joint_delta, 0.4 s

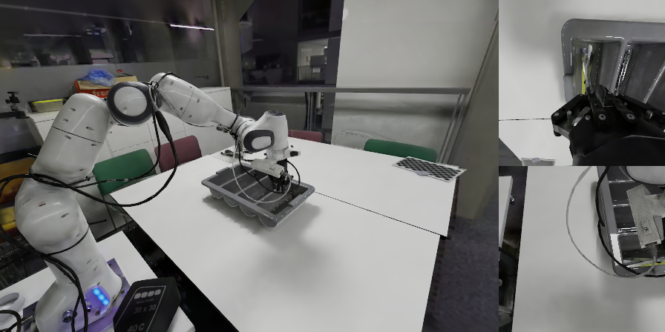R joints 1 37 -21 -91 23 131 -31, 695 -199 157, 12 3 -99, -3 100 3, 17. Camera 51 -684 650, 63 65 -42, 69 -72 -7

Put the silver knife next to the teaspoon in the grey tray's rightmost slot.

R524485465568434354573501
